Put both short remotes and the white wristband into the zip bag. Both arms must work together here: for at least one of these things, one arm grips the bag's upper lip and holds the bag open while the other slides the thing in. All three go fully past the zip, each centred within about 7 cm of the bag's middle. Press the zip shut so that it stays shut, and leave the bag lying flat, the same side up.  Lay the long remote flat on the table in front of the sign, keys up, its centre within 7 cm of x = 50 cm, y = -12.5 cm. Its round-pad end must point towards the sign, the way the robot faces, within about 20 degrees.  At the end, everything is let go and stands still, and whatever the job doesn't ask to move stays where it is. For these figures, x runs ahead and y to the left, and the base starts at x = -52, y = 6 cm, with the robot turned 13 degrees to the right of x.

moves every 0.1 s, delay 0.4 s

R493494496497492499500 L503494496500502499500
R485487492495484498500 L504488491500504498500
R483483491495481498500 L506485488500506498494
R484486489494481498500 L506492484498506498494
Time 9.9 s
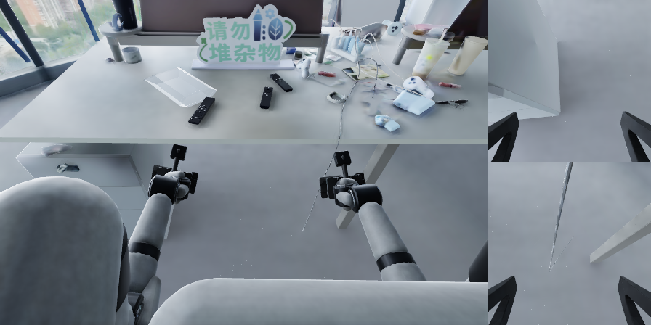C546 R584660381512565575598481501090e574606263 L449658385489566574597522495089e455606267

R484487489493481498500 L507494483497505498493
R484483491494481498500 L507491485498505498500
R485481492495481498500 L508489486499506498495
R484484490494481498500 L506490485498506498500
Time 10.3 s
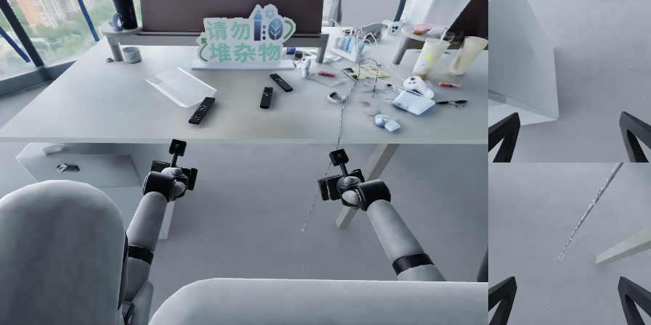C546 R578656377498571571596480522090e582604260 L450652384495565576597520489085e452606264

R484485489493481497500 L505491485498505498495
R484483490494481497500 L506490486498505498500
R485482491495481498500 L504489486499505498495
R486482491495481498500 L502488486499505499500
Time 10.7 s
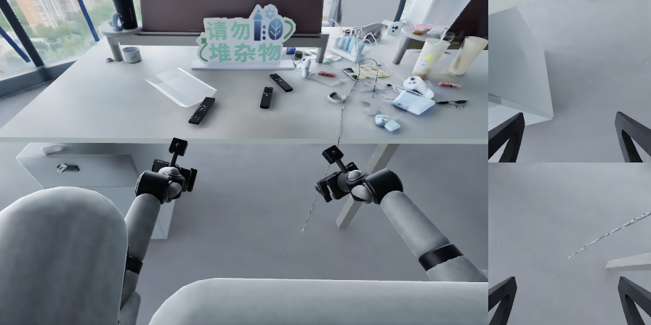C546 R570650372480577560584482552090e594596261 L454646378504566575596518480077e447606259

R485483491494481498500 L503489486498505499495
R484482492495481497500 L505488486498505498500
R485481493496481497500 L504487486499505498495
R485483491495481497500 L504488486499505498500
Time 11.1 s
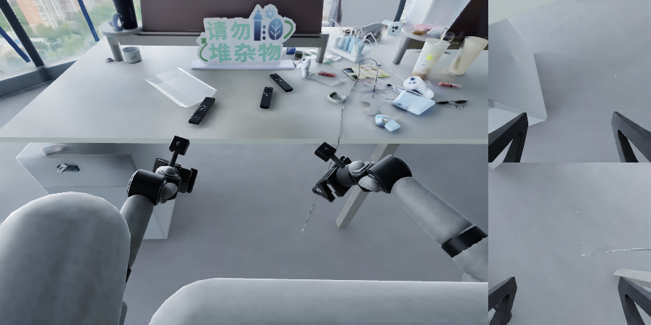C546 R563645367467583545566487574090e602586265 L457640374511566574595516472071e443605255

R485484491495481497500 L505490486498505498494
R486485492495481498500 L505489486498505499500
R487485492494482498500 L505487487499505499495
R487486492494482497500 L505488487499506498500
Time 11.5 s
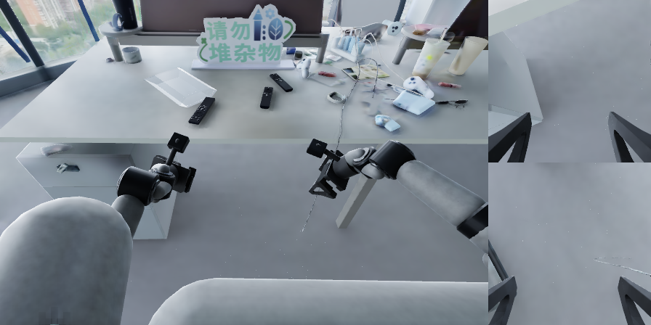C546 R557639364459586529546491588090e606577269 L460635370518566573593513465066e439603252

R484486492498481497500 L505489486499506498495
R482486492502480497500 L505489485498505499500
R482487490503480497500 L506488486498505498495
R482487490503480496500 L506487487499505498500e487491494
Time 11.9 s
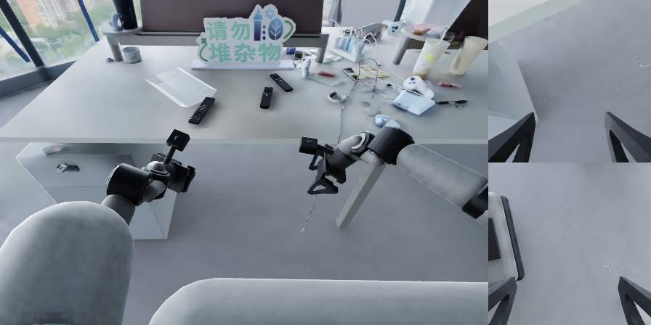C546 R551634359456589510521499598090e607570274 L462629366525566571590511458059e436602249

R482487490503480496495 L505488487499505499495e485489494
R482487491503480497495 L505488486499506500500
R481488490503480497495 L505487487499506499494
R481489490502480497500 L506488486498506498500
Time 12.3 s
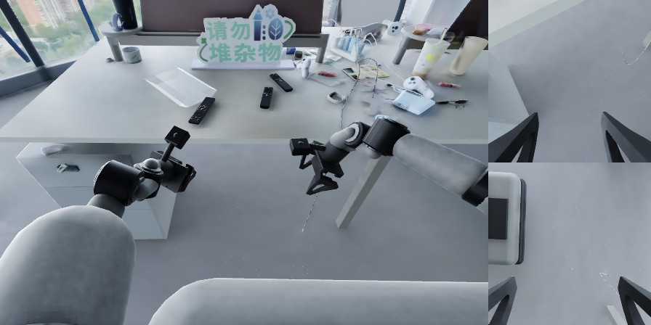C546 R544629355460592498490498599090e606565277 L466623360533566567586508450053e432599247

R481489490502480497500 L507489486498505498495
R481489491503480497500 L505487487499505500500
R483491490503480496500 L504487487500506501495
R483491490502480496500e491485513 L504488487500506501500
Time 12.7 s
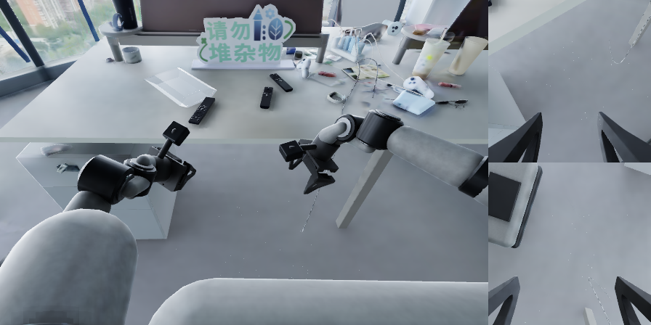C546 R538625351466594490462496592083e605562280 L468617356541566563581505442046e425593246

R482490491503480496494e490482514 L505490486498506501495
R483487494504481497494 L506491486498506501500
R482487492503480497495 L507491486499506500494
R483491490502480496500 L509495483497506499500
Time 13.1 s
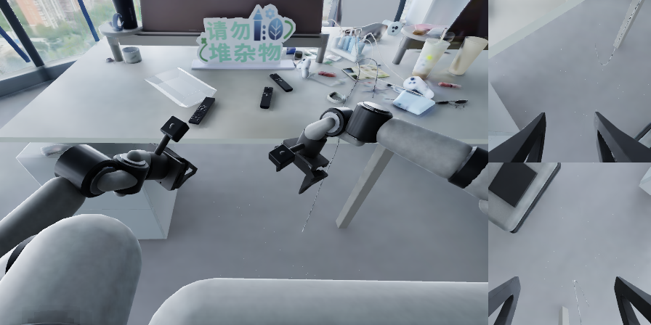C546 R531621346475595485437496577083e602560284 L470610352547564561577504437040e413576246

R484492490502482496500e487482513 L510497482496506498495
R486492493502485497500e488477512 L509497486497505499500
R488490498503488499500 L507498488498504499500
R491492500502493500500 L505501491498503500500
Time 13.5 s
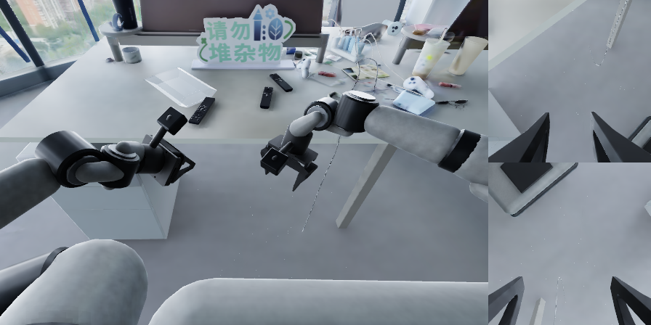C546 R525617343482597483420496560076e599555288 L471604349550564558573505432034e407562247

R492496498501494499500e493486506 L504500492498502500500
R494497497501493499500e492482506 L505499492498502499500
R491493498502493500500 L505497492498503499500
R490492499502493500500 L505499491498503499500
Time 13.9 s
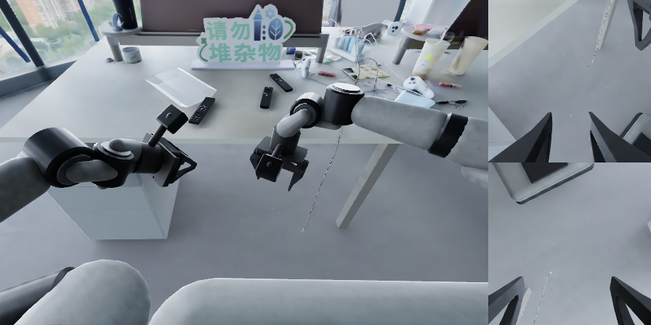C546 R520614341489598483409498542075e595549292 L473600345555563555569503428030e407561244

R491495497501493499500 L505497493
R493497497501494499500e491485505 L505499493498502499500
R496498499501496499500e493485504 L504501494
R497496501 L502502496
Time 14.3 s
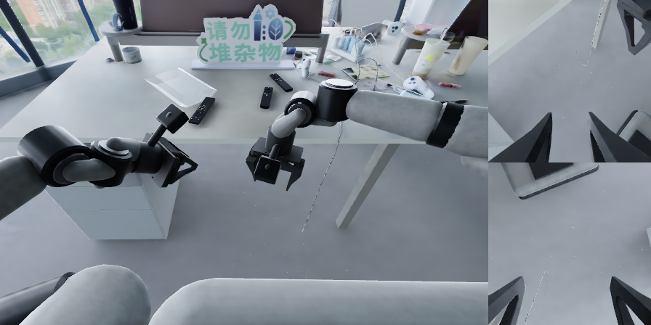C546 R518614339493598483406499534075e592545294 L474599343557563553567502426030e407561243

R496496501 L502502497
R497499500 L502502497
R497499500 L502502497
R497499500 L501501497
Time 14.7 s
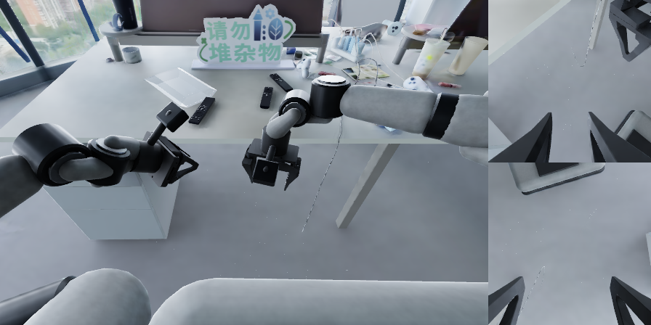C546 R518613338496598483404501529075e590542295 L475598342558563552566501425030e407561242

R498499500 L501501498
hold
hold
hold
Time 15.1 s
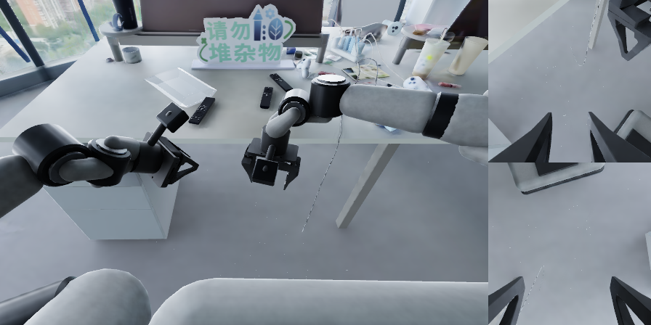C546 R518613338496598483404501528075e590542295 L475598342558563551566500425030e407561242

B505502500
B509504500
B513507500
B516508501
B517509500
B517509500
B517509500
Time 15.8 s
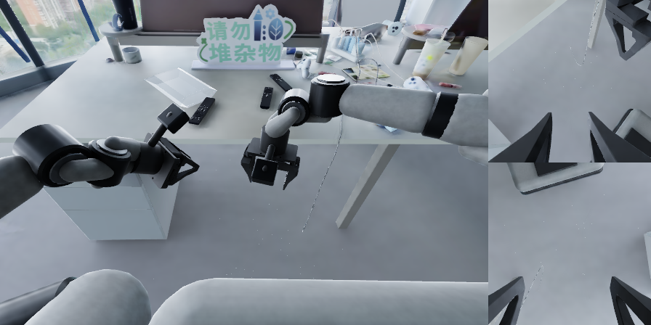C546 R517613339496598483404501528075e590542296 L475598342558564551566500425030e407561243

B517510500
B517510500
B517510500
B517509500
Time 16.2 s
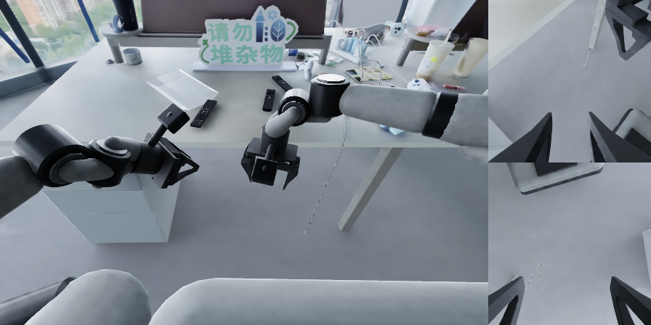C545 R515608345496598483404501527075e589537303 L474593347557564552567500426030e407556247

B516509500
B516509500
B516509500
B517509500
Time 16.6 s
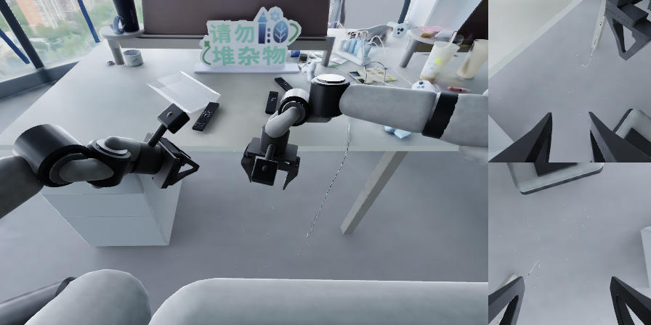C545 R518610344496598483404501528075e591539301 L477595347558564551566500425030e409558247

B517509500
B517510500
B517510500
B517510500
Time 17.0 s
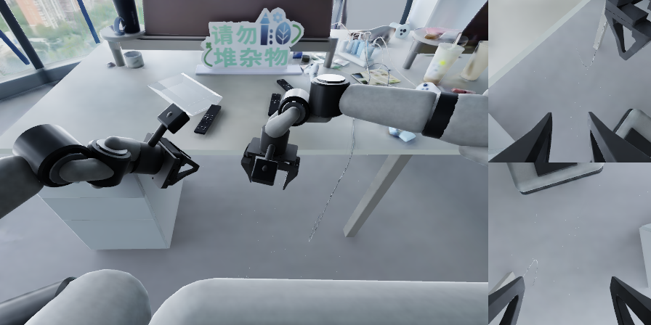C546 R515611341496598483404501527075e588540298 L473596343558564551566500425030e405559244

B517509500
B517509500
B517509500
B517509500
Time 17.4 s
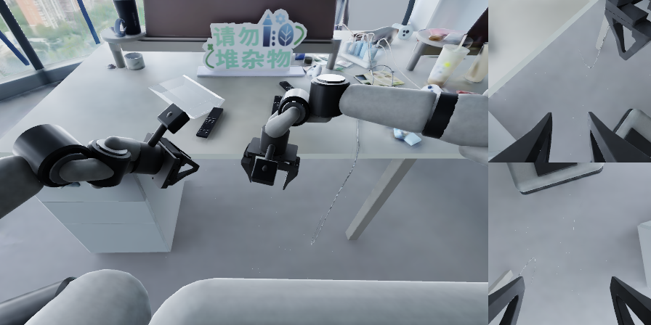C546 R516612340496598483403501526075e590541299 L475597342557564552568500426030e409560241

B517509500
B517510500
B517510500
B516510500
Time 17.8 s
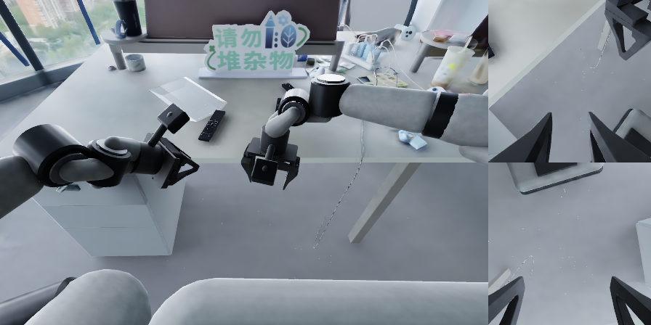C545 R516610342496598483404501527075e589539300 L474595344557564552567500426030e407558244

B516509500
B516509500
B517509500
B517509500
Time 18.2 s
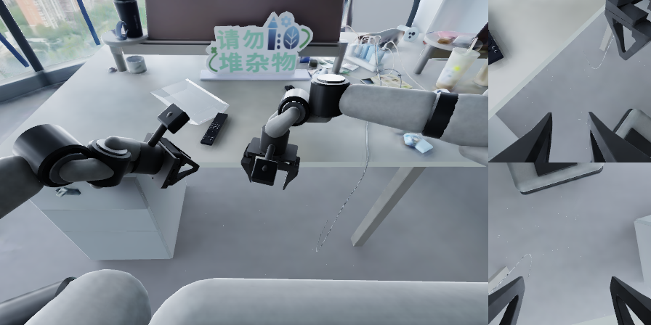C546 R514612342496598483403501526075e588541300 L473597344557564552568500426030e407560243

B517509500
B517509500
B517510500
B517510500
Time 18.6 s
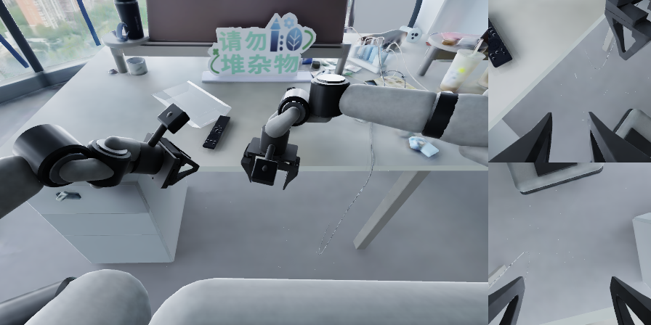C545 R515610342496598483404501527075e589539300 L474595344557564552567500426030e407558244

B517510500
B517509500
B517509500
B517509500
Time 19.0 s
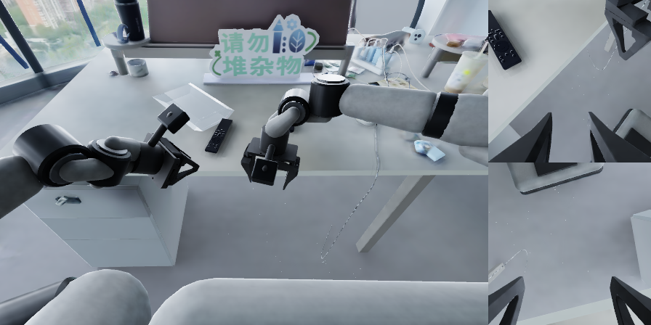C545 R509611342496598483404500527075e583540301 L468596345557564552567500426030e401559244

B516509500
B516509500
B516509500
B517510500
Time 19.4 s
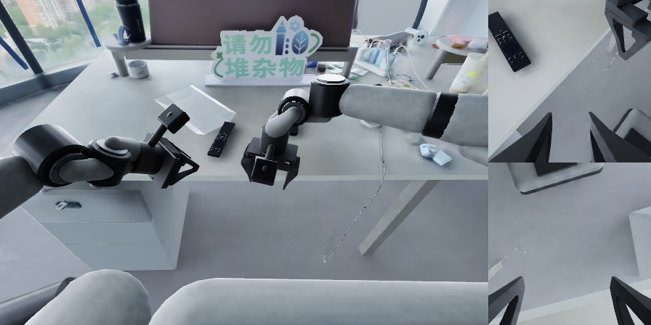C545 R515610346496598483404500527075e588539304 L473595348558564551567500426030e406558248

B517510500
B517510500
B517509500
B517509500
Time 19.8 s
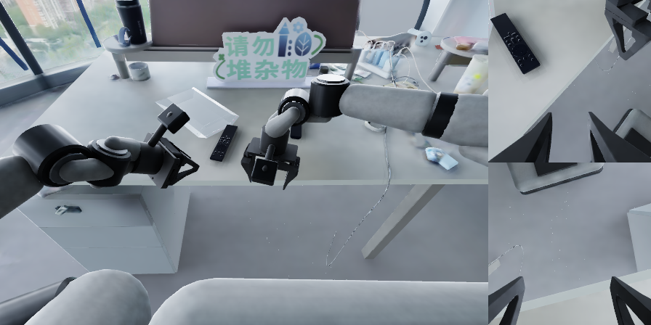C545 R518611341496598483404500528075e592540298 L477596344558564551566500425030e409559244

B517509500
B517509500
B517510500
B517510500
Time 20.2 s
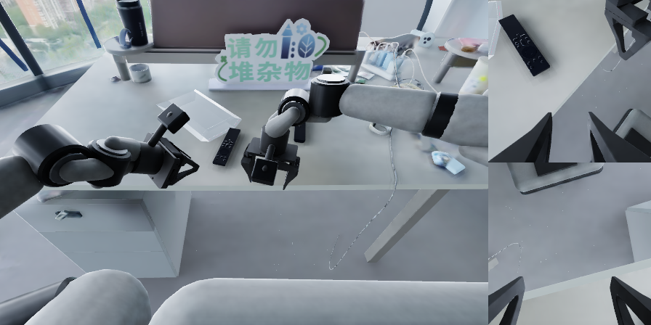C546 R517610341496598483404500527075e591539299 L476595344558564551567500425030e408558244

B517510500
B517509500
B517509500
B517509500
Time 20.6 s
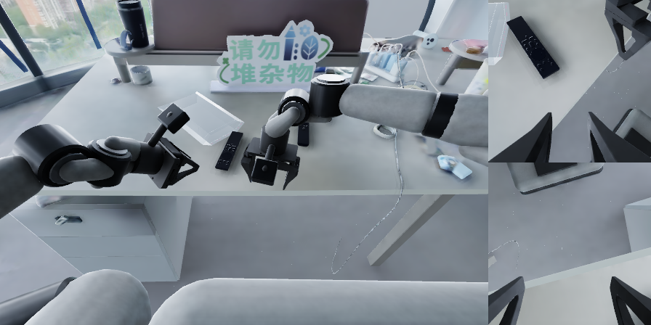C545 R514608342496598483404500527075e587537300 L472593345558564551567500425030e405556245

B517509500
B517509500
B516509500
B516510500
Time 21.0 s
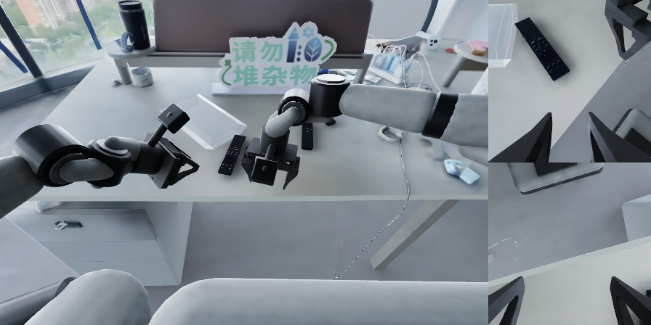C545 R521607340496598483403500526075e595536299 L479592342557564552568500426030e413555241

B516510500
B517510500
B517509500
B517509500
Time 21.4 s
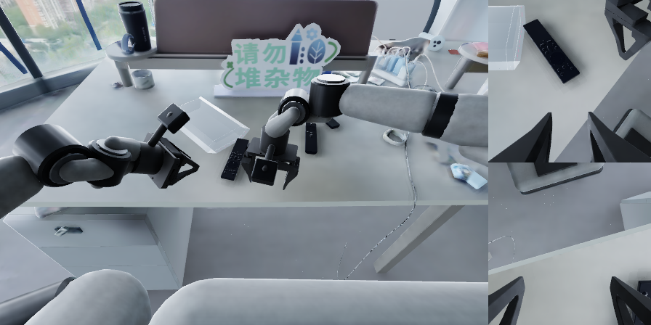C545 R515609343496598483404500526075e589538301 L473595345557564552567500426030e407557244

B517509500
B517509500
B517509500
B517510500
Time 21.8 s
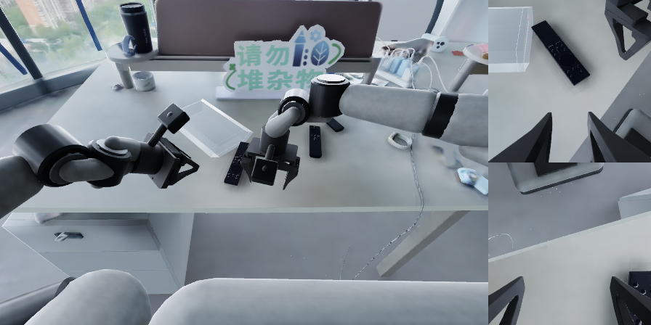C545 R515610342496598483404500527075e589539300 L474595345557564552567500426030e407558244

B517510500
B517510500
B517509500
B517509500
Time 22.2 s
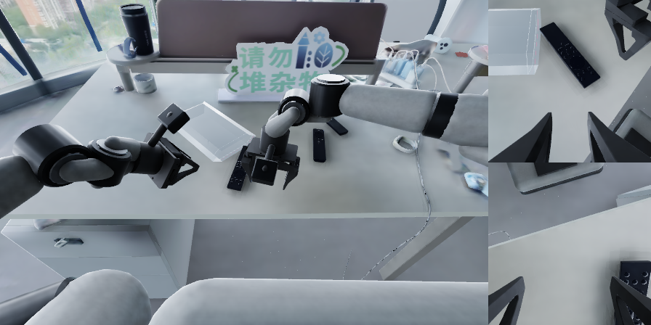C545 R517611342496598483404500527075e591540300 L476596345557564551567500426030e409559244

B517509500
B516509500
B516509500
B516509500
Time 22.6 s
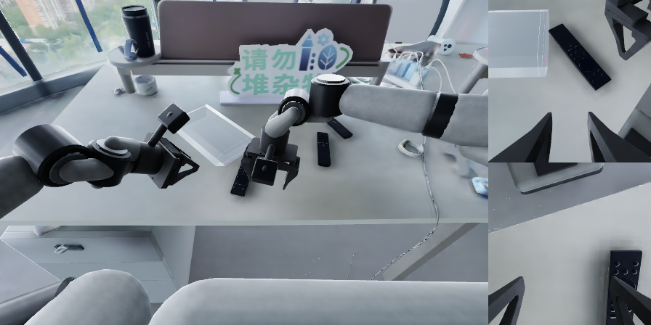C545 R517610345496598483404500526075e591539303 L476595347557564552567500426030e409558246

B517509500
B517510500
B517510500
B517510500
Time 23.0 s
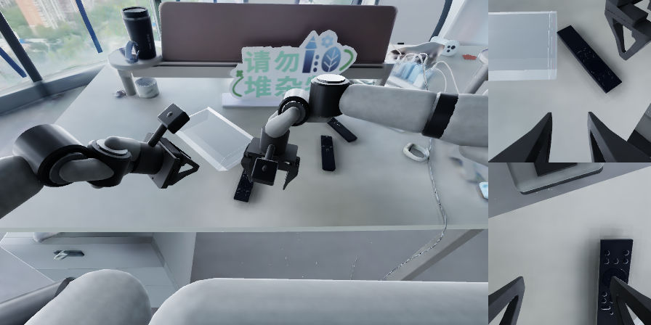C546 R516612341496598483404500526075e590541300 L475597343557564552567500426030e408560243

B517509500
B517509500
B517509500
B517509500
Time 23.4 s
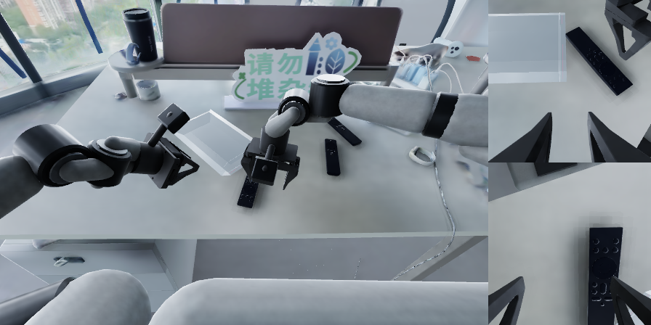C545 R514605344495598483404500528075e587534301 L473590347558564551566500425030e404553248

B517510500
B517510500
B517510500
B517509500
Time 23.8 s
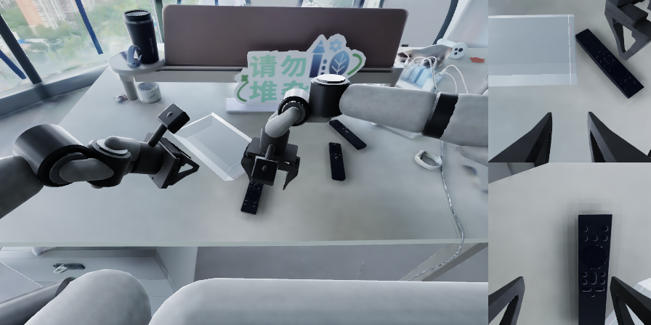C545 R514608342496598483403500526075e588537300 L473594344557564552568500426030e407557243

B516509500
B516509500
B516509500
B512507500
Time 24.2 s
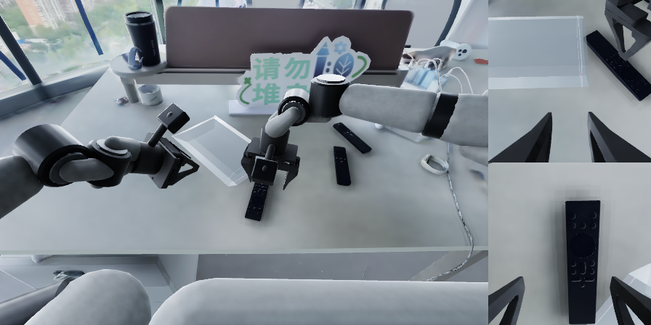C546 R515610342496598483404500527075e589539300 L474596344557564552567500426030e407559244

B508505500
B504503500
hold
hold
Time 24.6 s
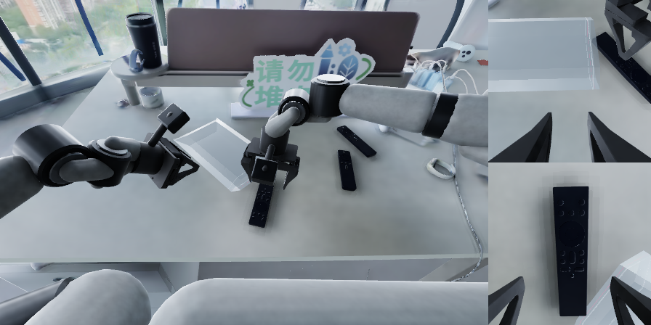C545 R518609340496598483404500527075e592538297 L476595343557564551567500426030e409557242

hold
R497510491493499502487
R495519481486498504487
R496525480485498503489
R498526483487499502500e489510505
R499525489491499502500e488504505
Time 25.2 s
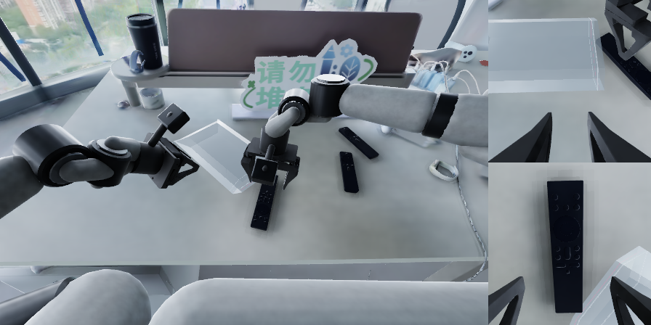C545 R518609339494598481404499526068e591540297 L477595342557564551567500426030e410557241

R499524496496499501500
R498515500
R498511499
R500507499500500500460
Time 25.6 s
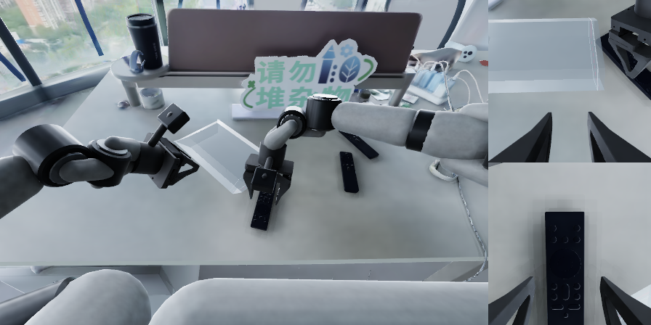C545 R517619332490593464403500525057e589544299 L477595342557564551567500426030e410557241

R501504500500500500460e497497502
R501502500500500500460e497495502
R502504500500500499463
R501502500500500499463
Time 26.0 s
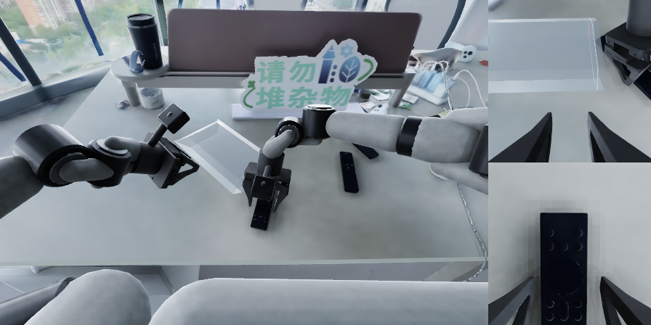C545 R516624332490592462403499525042e586546300 L477595342557564551567500426030e410557241

R501503499499500499463
R509488497499505499490
R516472496500510499490
R519466499501515500490
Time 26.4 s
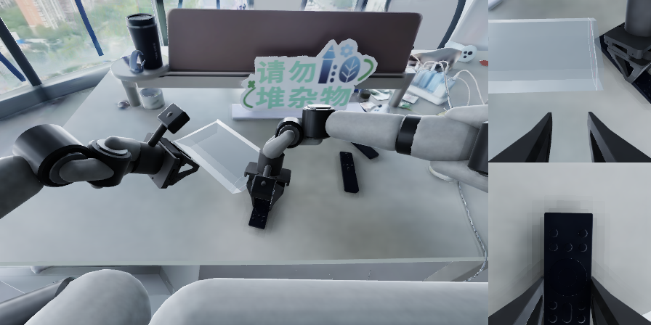C545 R516624332489592462403499525038e586544300 L477595342557564551567500426030e410557241

R518469504502517500490
R512483502501510499490
R506495500500503499490
hold
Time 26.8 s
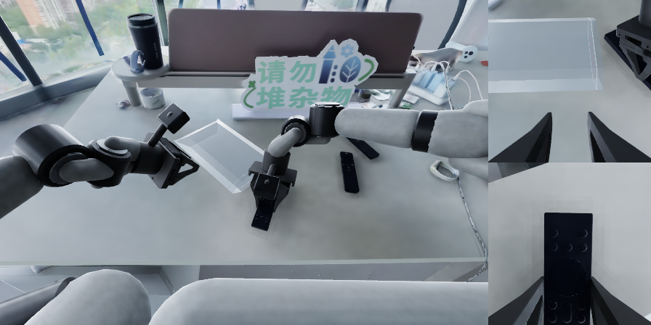C545 R519616330485591462407499536038e591540297 L477595342557564551567500426030e410557241

hold
hold
R504499506499509500490
R508499513499517500490
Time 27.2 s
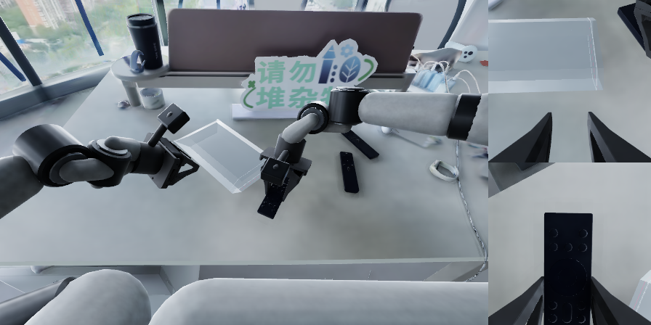C545 R522611331482592465410499544038e596534294 L477595342557564551567500426030e410557241

R511498517500520500490
R511498518501520500490
R509497517501519500490
R509496517501519500490
R510496517500520500490
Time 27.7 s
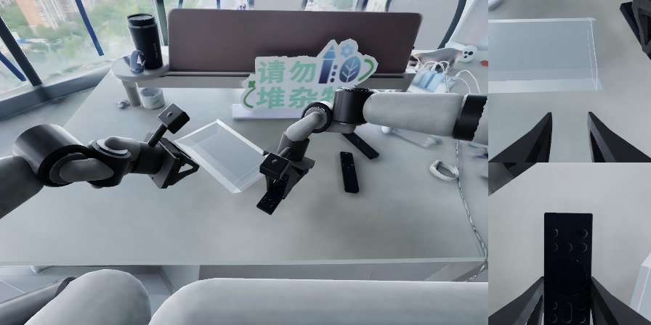C545 R525612335476592468420500560038e597533292 L477595342557564551567500426030e410557241

R510496518500520500490
R510497518501519500490
R509496518501519500490
R509495518501520500490
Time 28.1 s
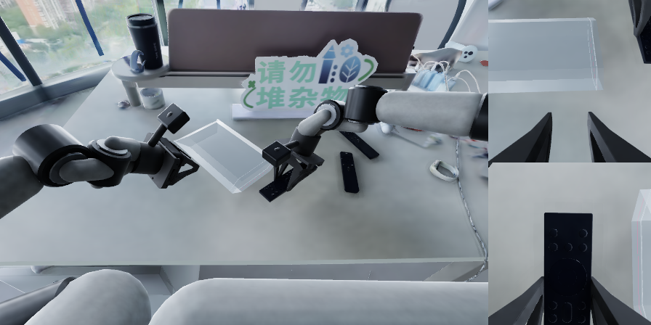C545 R528611341468592475440501580038e600531290 L477595342557564551567500426030e410557241

R509494519501520500490
R509494519501519500490
R510495519501519500490
R510495519501520500490
